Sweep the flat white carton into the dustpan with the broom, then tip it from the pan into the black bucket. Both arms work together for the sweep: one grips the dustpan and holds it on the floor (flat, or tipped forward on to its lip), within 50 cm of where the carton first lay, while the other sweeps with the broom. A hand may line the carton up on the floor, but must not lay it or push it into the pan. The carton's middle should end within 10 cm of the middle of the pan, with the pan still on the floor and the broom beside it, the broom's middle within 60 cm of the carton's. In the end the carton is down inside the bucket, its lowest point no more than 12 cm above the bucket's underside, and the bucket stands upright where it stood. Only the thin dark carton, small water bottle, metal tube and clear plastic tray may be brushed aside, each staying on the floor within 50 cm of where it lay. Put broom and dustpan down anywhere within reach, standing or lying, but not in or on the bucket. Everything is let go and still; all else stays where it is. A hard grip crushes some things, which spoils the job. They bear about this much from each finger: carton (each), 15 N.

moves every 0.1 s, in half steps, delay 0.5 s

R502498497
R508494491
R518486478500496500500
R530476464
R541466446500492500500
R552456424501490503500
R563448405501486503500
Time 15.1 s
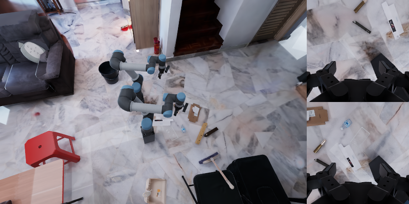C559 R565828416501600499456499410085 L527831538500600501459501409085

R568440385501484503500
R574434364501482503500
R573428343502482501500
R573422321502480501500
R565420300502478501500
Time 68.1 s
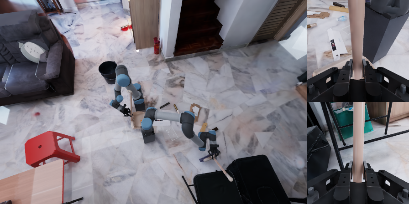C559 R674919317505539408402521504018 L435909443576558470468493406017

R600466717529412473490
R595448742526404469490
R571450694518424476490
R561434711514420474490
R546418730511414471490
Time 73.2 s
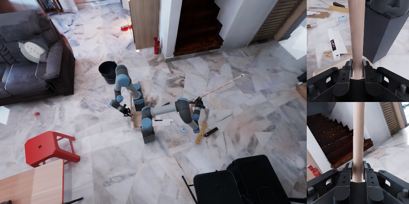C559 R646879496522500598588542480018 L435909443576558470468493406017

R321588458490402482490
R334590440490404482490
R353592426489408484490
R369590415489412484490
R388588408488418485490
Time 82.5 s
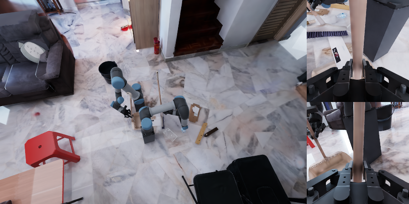C559 R531924472408524532538527589018 L435917443576558470468493406017

hold
hold
hold
hold
hold
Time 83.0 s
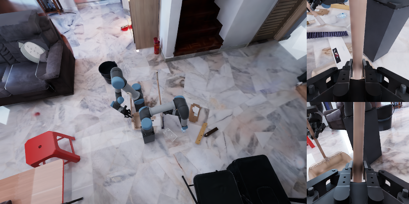C559 R530924472408525532538526589018 L435917443576558470468493406017

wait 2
R488500500
R477500499
R465500499
R457500497
R462500497
R459500498
R459500498
R454500497
R452500498
R459500498
R459500498
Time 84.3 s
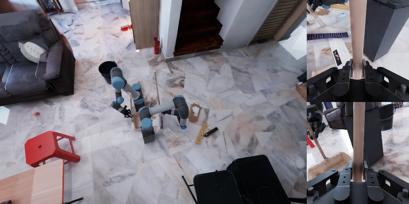C559 R525924472408525532538527589018 L435917443576558470468493406017

R459500498
R456500498
R452500498
R459500498
R459500498
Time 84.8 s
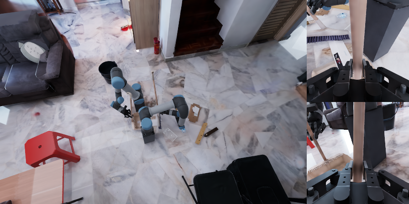C559 R518924471408525532538526589018 L435917443576558470468493406017

R462500497
R463500498
R463500498
R466500498
R468500499
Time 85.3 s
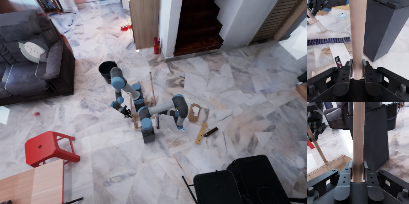C559 R512925471408525532538526589018 L435917443576558470468493406017

R473498497
R477500499
R479500499
R479500499
R481500500
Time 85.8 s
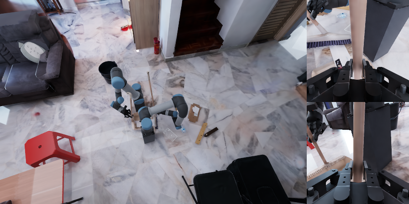C559 R506925471408525532538526589018 L435917443576558470468493406017

R481500500
R484500499
R484500499
R487500499
R487500499
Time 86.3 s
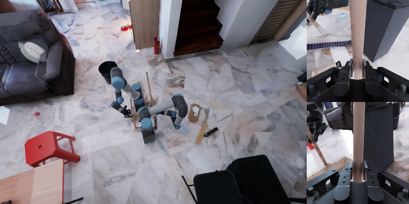C559 R503924471409525532538526589018 L435917443576558470468493406017

R487500499
R488500500
R489500498
R489500498
R489500498
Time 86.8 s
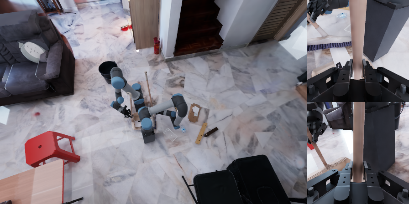C559 R501924471409525532538526589018 L435917443576558470468493406017

R489500498
R491500499
R491500499
R490500501
R488502500
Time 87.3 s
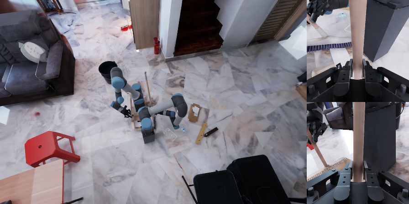C559 R500924471409525532538526589018 L435917443576558470468493406017

R491502499
R494502498
R496500500
R496500500
R496500500
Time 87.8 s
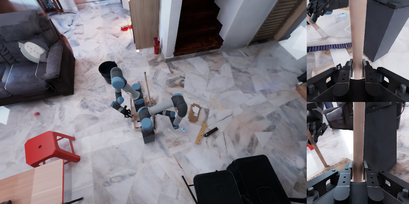C559 R498924471409525532538526589018 L435917443576558470468493406017

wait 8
R509492501 L489494498
R516482501 L481488497504500498490
R523472501 L470482495503500495490
R528468501 L465478495503500495490
R532470501 L464478494504500493490
R535474501 L465480492503500495490
R535478501 L467482493503500495490
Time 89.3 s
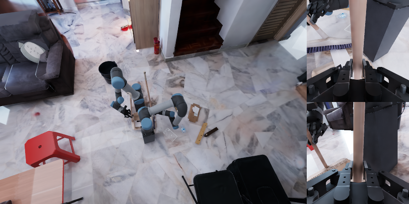C559 R497924471408525532538527589018 L435917443576558470468493406017

R535482501 L469484492
R532484501 L471486494500500496490
R531486500 L474488493500500496490
R528488501 L478490493
R525490502 L480490494
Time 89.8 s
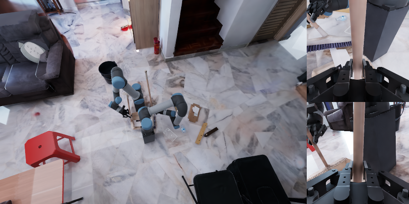C559 R501920471408524532538527589018 L430914442578556471468496405017

R523490501 L482492495500500496490
R523490501 L483492494
R522490499 L484492495
R521492501 L484494495
R519492500 L486494496501500498490
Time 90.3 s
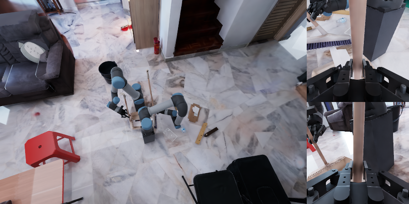C559 R505918471408524532538527589018 L427912441579554471468497405017

R519492500 L488494497
R519494500 L488494497
R516494501 L490496496501500498490
R516494501 L490496496
R514494500 L490496496
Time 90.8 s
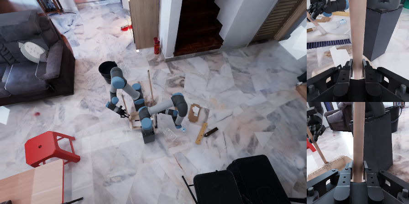C559 R507917471408524532538527589018 L425911441580553472468498405017

R514494500 L492496497499500497490
R514494500 L492496497
R514494500 L492496497
R516494501 L490496496501500498490
R516494501 L490496496
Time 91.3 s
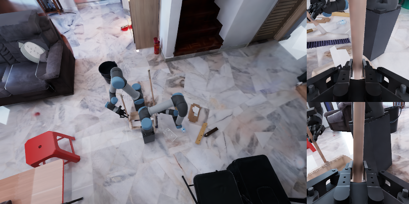C559 R508917471408524532538527589018 L423911440580553472468499405017

R516494501 L490496496
R514494500 L492496497501500498490
R512494500 L494498498
R510496499 L496498500
R510496499
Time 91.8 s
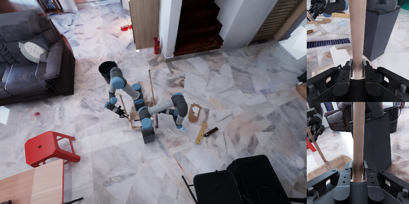C559 R509916471408524532538527589018 L422910440581552472468499405017

R507498500
R506498499
hold
hold
hold
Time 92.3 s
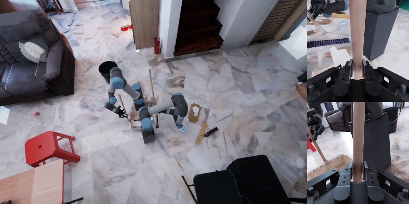C559 R510915471408524532538527589018 L421910440581551472468500405017

hold
hold
R502500497497502498490
R516500486492506490490
R535500467483516478490
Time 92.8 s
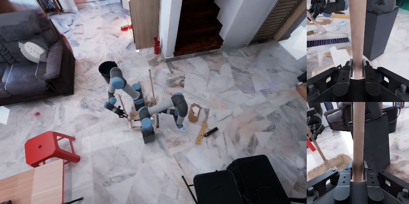C559 R511915471409525532538526589018 L421910440581551472468500405017

R559502445473528464490
R582504419461542449490
R604510395450558437490
R624516370436574429490
R641522348428590424490
R652522326420606421490
R656520305417620422490
R653514291418630424490
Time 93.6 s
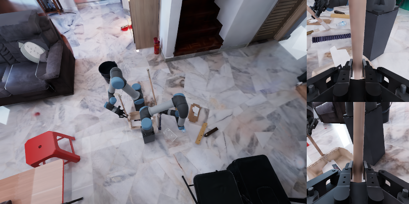C559 R519915464419544538553529579018 L421910440581551472468500405017

R642504282423632428490
R622494284431628433490
R601486299440618441490
R575480325454600450490
R550482368467574463490
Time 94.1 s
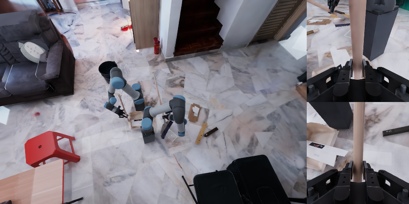C559 R541918439468585542593521530018 L421910440581551472468500405017

R531486413480548476490
R515492450488528485490
R506496475494514494490
R502500489497508498490
R500500496
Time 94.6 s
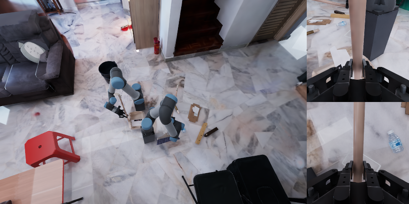C559 R558917410516597516594490468018 L421910440581551472468500405017

hold
hold
R505504496500502500490
R518512478499510502490
R540524452497522505490
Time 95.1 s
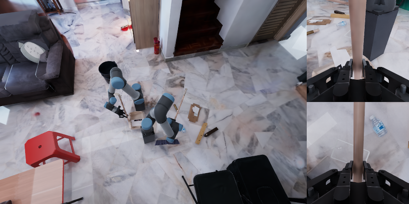C559 R560916404523597509589482458018 L421910440581551472468500405017

R564540417492538509490
R589558386488554511490
R607576357485568512490
R621596335483580513490
R629614321479588511490
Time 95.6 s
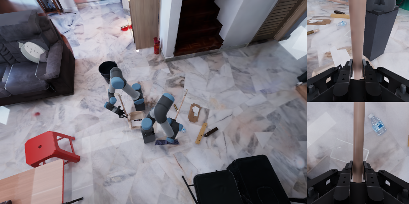C559 R561917402523597507588482455018 L421910440581551472468500405017

R629630314477594507490
R598604356481574504490
R591612359480574502490
R585618362479574499490
R581626360476578497490
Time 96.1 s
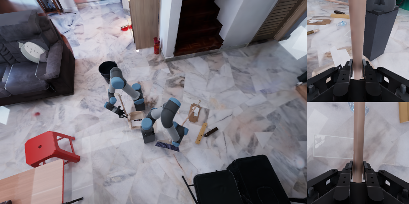C559 R576927383518598494570483430018 L421910440581551472468500405017

R576630364474578496490
R563624377475572494490
R550608399480560494490
R534584427484544495490
R520556453490528496490
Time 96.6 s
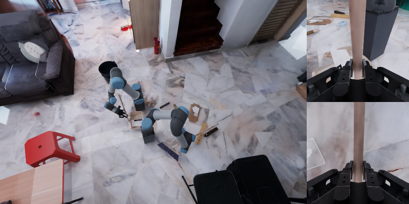C559 R591944360510597477536474410018 L421910440581551472468500405017

R509536475494516498490
R503522488498508499490
R500514496
R499510497
R498508499
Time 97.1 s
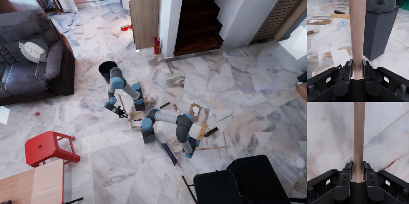C559 R599958345504593464506464407018 L421910440581551472468500405017

R498506499
R498504499
hold
hold
hold
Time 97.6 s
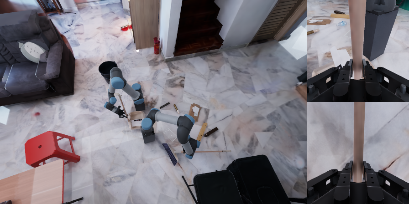C559 R600961342503593462501462407018 L421910440581551472468500405017

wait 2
R499508502
R499518502
R500526500
R502530501
R502530501
R502528501
R502526501
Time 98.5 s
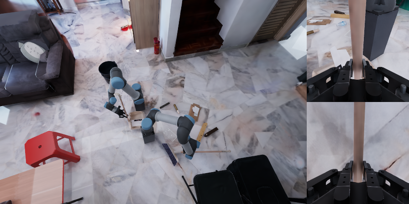C559 R600962342502593463501463407018 L421910440581551472468500405017

R502524501
R502522501
R502522501
R502520501
R502518501
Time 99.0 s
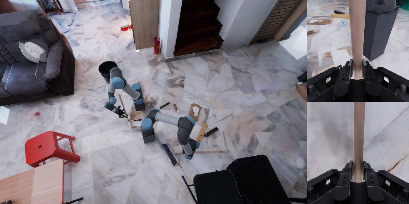C559 R600966342502593463501463407018 L421910440581551472468500405017

R503516499
R503514499
R502512501
R502510501
R502510501
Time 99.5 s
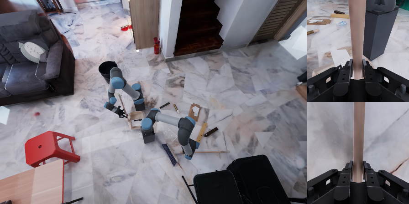C559 R600969342502593463501463407018 L421910440581551472468500405017

R502508501
R502510501
R502510501
R502510501
R500510500
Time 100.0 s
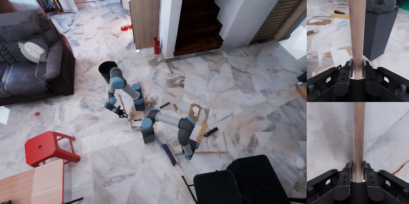C559 R600971342502593463501463407018 L421910440581551472468500405017

R500510500
R500510500
R501510503
R501512503
R501514503
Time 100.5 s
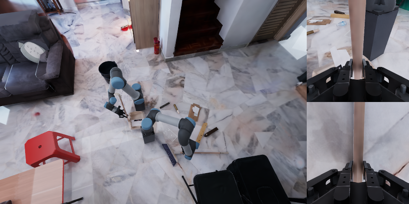C559 R600972342502593463501463407018 L421910440581551472468500405017

R501512503
R501512503
R501512503
R500512504
R500512504
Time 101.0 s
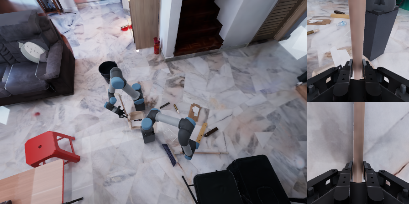C559 R600972342502593463501463407018 L421910440581551472468500405017

R501512503
R501512503
R500512504
R500512504
R500512504
R500512504
R501512503
R500512504
R500512504500500500517
R500512504500500500517
R500512504500500500517
R500512504500500500517
R500500507500500500514
R500484507
R501470510
R501458510
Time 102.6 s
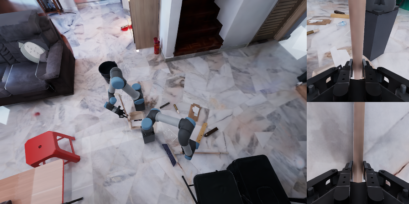C559 R600973342502593463501463407021 L421910440581551472468500405017

R501450510
R504446509
R504444509
R502444508
R503444507498500499540
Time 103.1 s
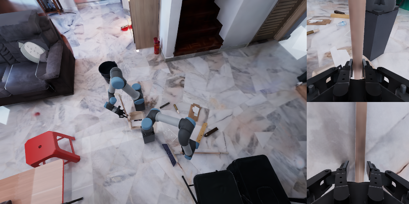C559 R600972343502593463501463407035 L421910440581551472468500405017

R502444504498500499540
R502442504498500499540
R502442501498500499540
R502448501500500500539
R503460499500500500524
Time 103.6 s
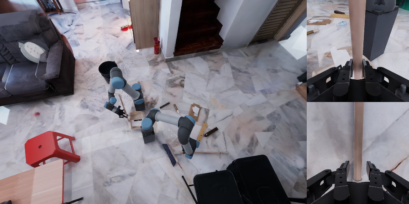C559 R600965344502593463501463407035 L421910440581551472468500405017

R503470499500500500510
R503480499500500500510
R503486499
R503488499
R503490499
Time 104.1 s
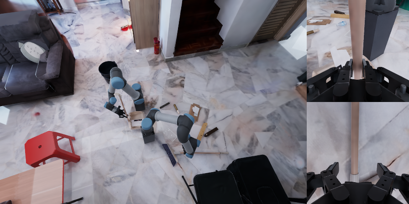C559 R600958345502593463501463407075 L421910440581551472468500405017

R503490499
R502494501
R500496500
hold
hold
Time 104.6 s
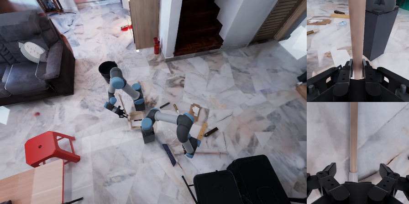C559 R600957345501593463502463407084 L421910440581551472468500405017

hold
hold
L494498498500502500490
L474494500502512501490
L441486503505524503490
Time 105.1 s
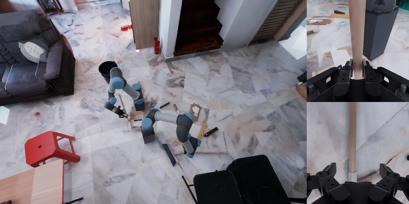C559 R600955344502593463501463407084 L421910440581551472468500405017

L402474509508542505490
L361462521513560506490
L322450539515578507490
L287436564517594506490
L259420597519610507490
L307434584514588504490
L297422616515598502490
L292410650513608501490
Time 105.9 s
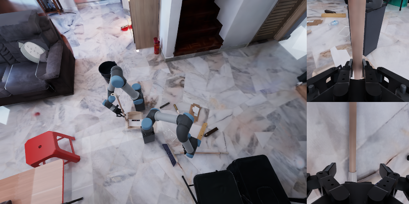C559 R600955344502593463501463407084 L409906441573554459450502413017

L336426628512586500490
L324408670510602499490
L324392711508612498490
L362410678506592499490
L363392721506606499490
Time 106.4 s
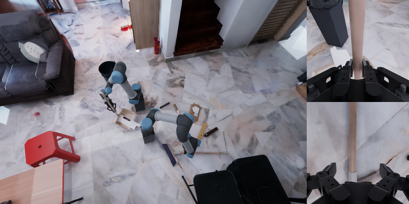C559 R600956344502593463502463407084 L377896454544561434414507449017

L406418668503578499490
L409398712501594498490
L419380752500606500490
L440400711500588500490
L454382745497600501490
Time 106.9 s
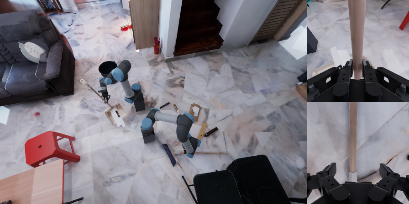C559 R600956345502593463502463407084 L354883478510564424401509495017

L475412683497574501490
L490394714496584502490
L509378737492594505490
L513400693495576504490
L531388709492584505490
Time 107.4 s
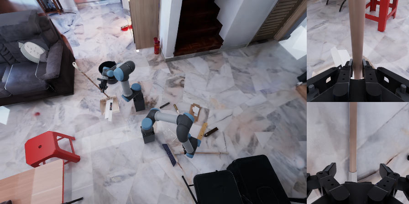C559 R600956345502593463502463407084 L339867513470565430412509547017

L549384708491584506490
L565378711490586508490
L574380701492584509490
L578390677492576509490
L570408641495562508490
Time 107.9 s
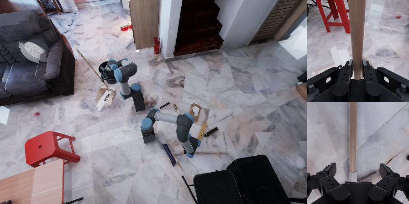C559 R600956344502593463501463407084 L338853541444563446437510577017

L555432601496546507490
L538456564497528505490
L521472537498516503490
L511484521501508503490
L505490510
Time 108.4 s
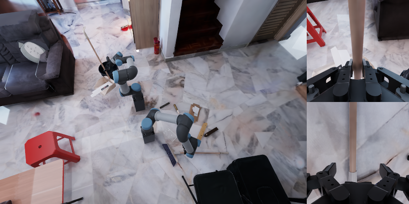C559 R600956344502593463501463407084 L348835573423558474477513597017

L501494506
L500496504
hold
hold
L504502509500504500490
